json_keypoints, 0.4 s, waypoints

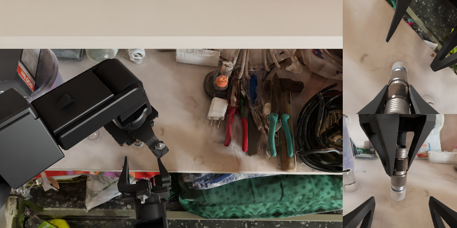R 455 -70 47, 99 17 1, 17 -99 -1, 68. L 505 -56 79, 1 0 -100, -68 73 -1, 26. Camera 241 -154 728, 44 2 -90, 1 -100 -2
{"right": {"points": [337.0, -90.1, 45.9, 448.0, -26.7, 47.7, 462.7, -113.9, 46.6]}, "left": {"points": [503.3, -55.9, 198.8, 489.4, -38.8, 78.6, 520.5, -72.2, 79.0]}}

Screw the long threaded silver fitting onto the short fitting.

{"right": {"points": [331.6, -90.2, 44.4, 442.2, -25.4, 45.4, 457.5, -114.3, 44.3]}, "left": {"points": [504.0, -52.0, 185.8, 486.4, -52.3, 65.8, 518.1, -65.3, 66.1]}}
